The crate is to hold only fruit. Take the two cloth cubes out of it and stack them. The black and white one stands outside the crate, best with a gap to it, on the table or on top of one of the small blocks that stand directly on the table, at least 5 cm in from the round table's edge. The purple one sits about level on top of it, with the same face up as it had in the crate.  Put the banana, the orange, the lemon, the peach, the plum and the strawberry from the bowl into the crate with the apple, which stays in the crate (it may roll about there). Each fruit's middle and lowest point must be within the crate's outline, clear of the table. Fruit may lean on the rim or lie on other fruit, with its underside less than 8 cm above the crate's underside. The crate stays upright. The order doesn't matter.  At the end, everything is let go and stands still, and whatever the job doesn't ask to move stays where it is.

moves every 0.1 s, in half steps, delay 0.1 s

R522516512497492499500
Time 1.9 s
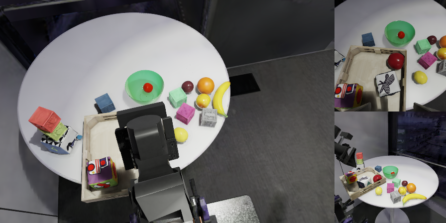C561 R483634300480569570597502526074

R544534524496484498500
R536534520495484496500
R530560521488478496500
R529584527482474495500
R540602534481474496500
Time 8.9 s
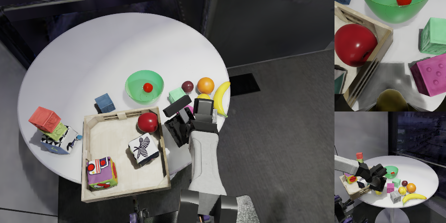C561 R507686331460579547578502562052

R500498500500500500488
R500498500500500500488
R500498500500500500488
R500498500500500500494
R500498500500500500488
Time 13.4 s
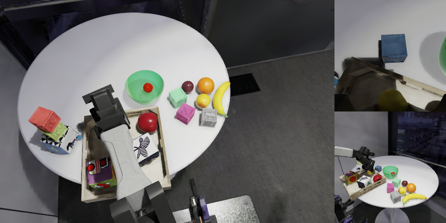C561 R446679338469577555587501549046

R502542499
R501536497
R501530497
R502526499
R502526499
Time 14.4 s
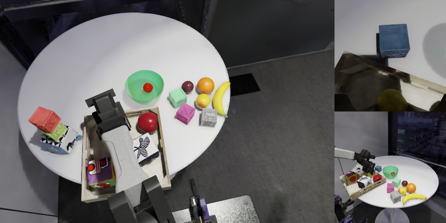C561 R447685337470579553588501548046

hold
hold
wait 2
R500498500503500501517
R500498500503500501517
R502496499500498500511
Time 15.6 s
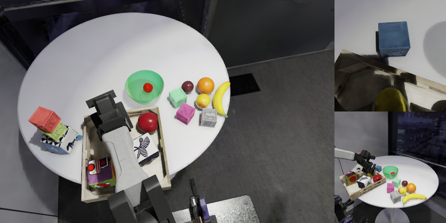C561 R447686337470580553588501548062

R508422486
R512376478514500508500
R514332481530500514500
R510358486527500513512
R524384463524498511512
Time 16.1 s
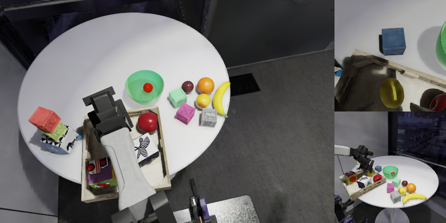C561 R449666332468574559588500548068

R535416443518498510506
R542440428515498509500
R543436433519498512500
R547442435518498510500
R537468453511498507500
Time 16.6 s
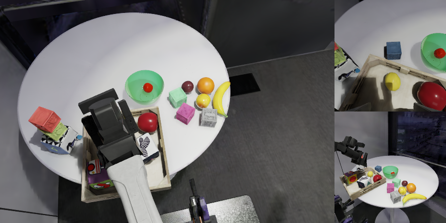C561 R455652319463564567587500549074

R540496455510498505500
R549520450511496507500
R562532437511498507500
R546520452509496506500
R541524467508496505500
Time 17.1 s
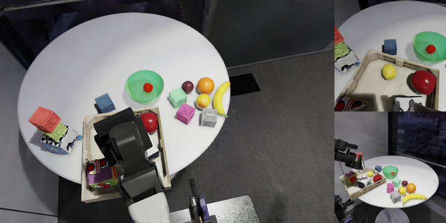C561 R465653309460557572588501548074

R538534481507496503500
R542548480
R537544484501496502500
R527530487504494502500
R522522491503494501500
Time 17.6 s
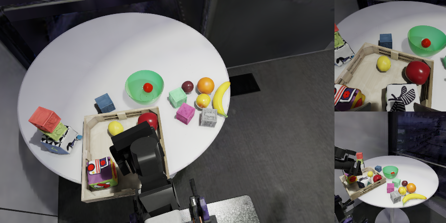C561 R472659307459554574588501548074

R520518494
R518516498
R518518498
R516518499
R518520498
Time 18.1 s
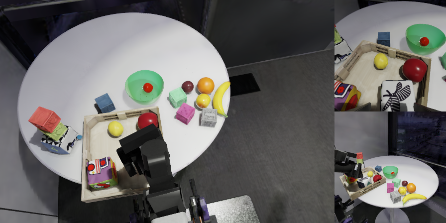C561 R475661307458553574587501549074

R518522498
R512520497
R507518496
R504516495
R505516497
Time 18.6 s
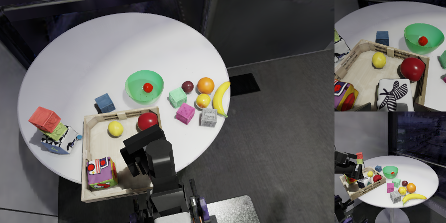C561 R476662307457552574587501550074

R505516497
R505516497
R505514497
R503508498
R502504499
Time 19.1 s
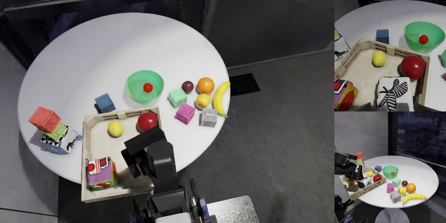C561 R477663307457553573586501550074

hold
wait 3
R503508501
R506512501
R507518500
R507520500
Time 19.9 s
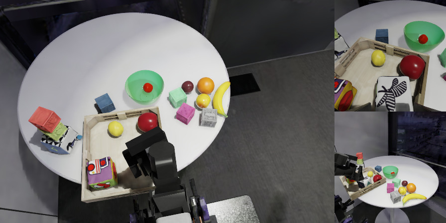C561 R478665307457552574587501550074

R506520498
R504514500
R502508499
hold
hold
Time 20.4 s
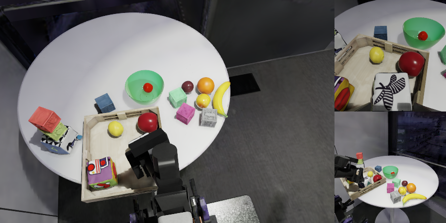C561 R479667307457553573586501550074

hold
R500508500
R500512500
R499526498
R499530498
R501530497
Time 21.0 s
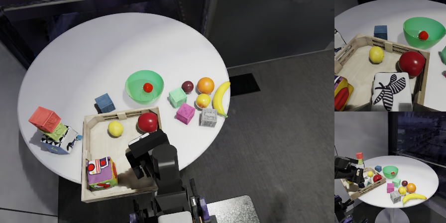C561 R479670307457552574586501550074

R501526497
R501526497
R500528496
R500530493
R501534490493502500500
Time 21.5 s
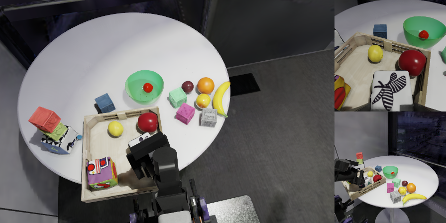C561 R479672308456550575586499551074

R501540490491502501500
R500538488488502500500
R500538486488502500500
R502536485486502500500
R501538483486502500500
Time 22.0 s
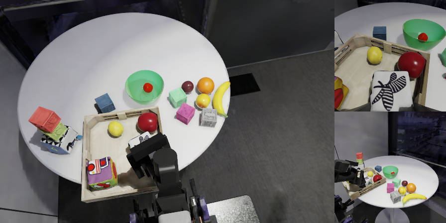C561 R479672309456547576586498551074

R502536485486502500500
R502536485486502500500
R502536485486502500500
R502534485486502500500
R502534485487502501500
R502534485487502501500
R502534485487502501500
R499534484487502501500
R501534483486502500500
R501534483486502500500
R499534484487502501500
R499534484487502501500
R501512483486502500500
R501488483486502500500
R496450486488502500500
R492416491
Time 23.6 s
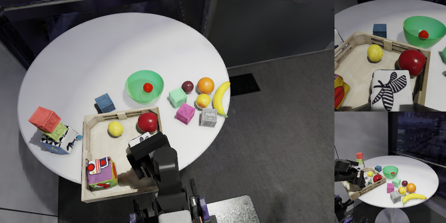C561 R479672306457554572586500551074

R477418505
R465418520515500505500
R460422527520500506500
R473430524518502505500
R488440526517504504500
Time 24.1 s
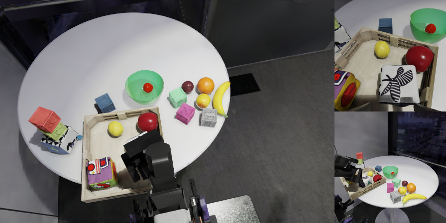C561 R475669304456559568585504552074

R499444529517504504500
R504450528517504504500
R507454529517502504500
R509458530517502504500
R510462527515502502500
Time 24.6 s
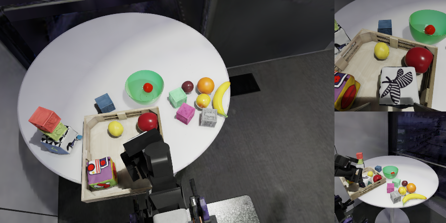C561 R476669306457558570586504550074

R504462521515500502500
R499462517513498501500
R498462515513498501500
R498462515513498501500
R498462515513498501500
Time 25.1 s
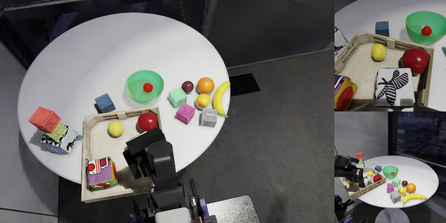C561 R477669306457557570587504550074

R498462515513498501500
R498464515513498501500
R498464515513500501500
R499468513510500501500
R498474508507500500500
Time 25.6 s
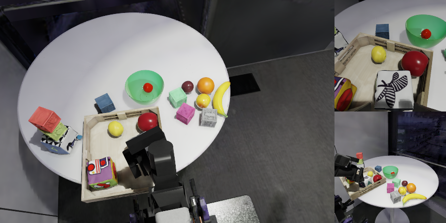C561 R477667308457555572586502551074

R499482503
R500490500
hold
hold
hold
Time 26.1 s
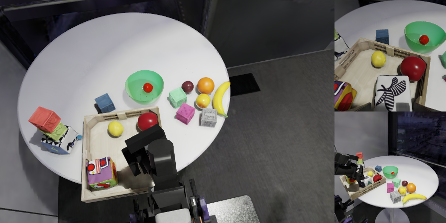C561 R477664308456553573586501551074

R496506498
R491508496500504500500
R488510496
R492512495
R496518493496506500500
R499518491494506502500
R498518489494504502500
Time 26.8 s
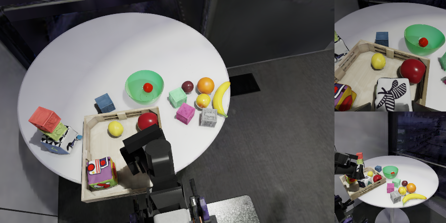C561 R476663309457551575587500550074

R496518490494504502500
R496518490
R499518491
R502518492
R500516493
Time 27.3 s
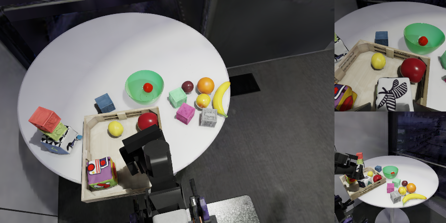C561 R476664308458552574587501548074

R500510496
hold
hold
R506504501
R509508504
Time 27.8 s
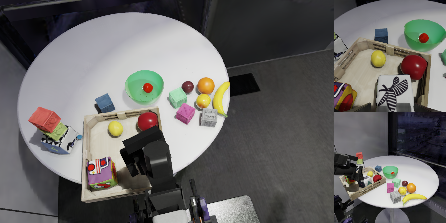C561 R476665308458553574588502548074

R514510503
R517514504
R515512505
R508510502
R506508501
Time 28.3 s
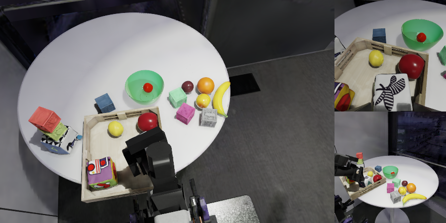C561 R477666308459552575588502547074

R506508501
R506508501
R506510501
R503510501
R501510502
R500508500
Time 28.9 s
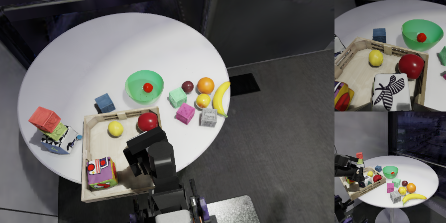C561 R478667308458552574588501548074

R500504500
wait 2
R500504500
R501508502
R500522500
R502532499
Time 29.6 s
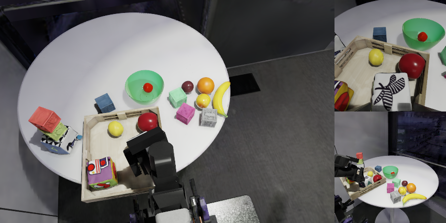C561 R477668309458552574587501548074

R501532497
R501528497
R501522497
R502524496
R501526494
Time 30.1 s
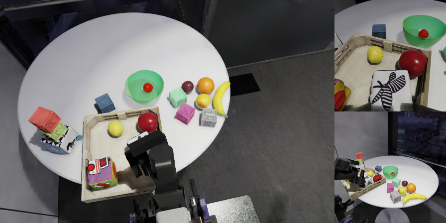C561 R477672309458551575587501549074

R501528494
R501530494
R501526494
R502522492
R502518492
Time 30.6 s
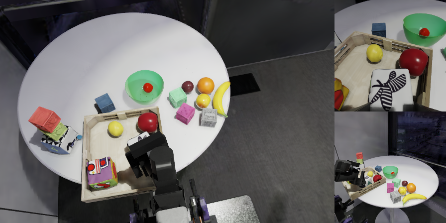C561 R477675309458551575587501549074

R503514493
R501512494
R502512496
R502510496
R501508497
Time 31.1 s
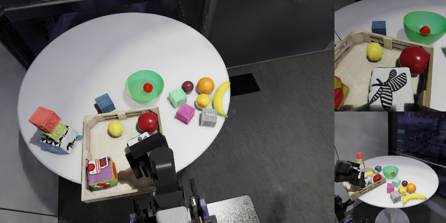C561 R477676309458552574587501549074

R501506497
R501504497
hold
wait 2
R500500500500500500493
R500500500500500500493
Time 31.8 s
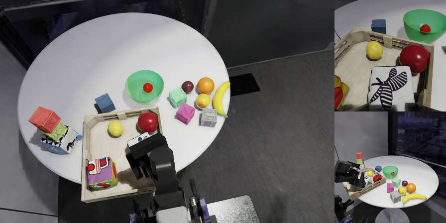C561 R478676309458552574587501549071

hold
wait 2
R500472500500500500507
R500444500
R503402505503504501500
R503362517510508501500
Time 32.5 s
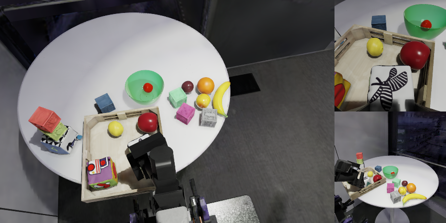C561 R478676305459559569588504548070

R511326533520510502500
R507342541527510505500
R511336540528510506500
R530346533519512504500
R547328541519514504500
